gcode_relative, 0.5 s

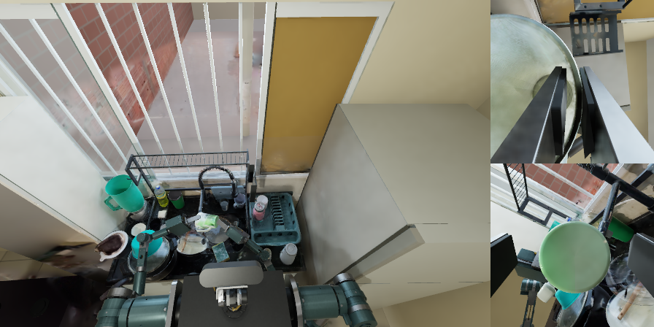R 412 70 474, 65 76 2, 36 -28 -89, 80. L 443 205 485, 31 -94 15, -11 12 99, 8. Camera -73 -21 1544, 65 -4 -76, -6 -100 1

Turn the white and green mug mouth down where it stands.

T1 G91 G1 X0.4 Y7.1 Z-2.5 A-0.2 B-0.1 C0.1 S79.3
T2 G91 G1 X-3.8 Y-5.6 Z3.9 A0.1 B0.0 C-0.2 S0.0
